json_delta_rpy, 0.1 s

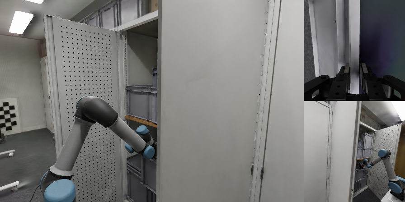R 683 95 123, 50 0 -87, 87 0 50, 13. Camera -153 -727 728, 69 71 -14, 72 -69 0

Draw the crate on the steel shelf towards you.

{"arm": {"grip": 0.07}}
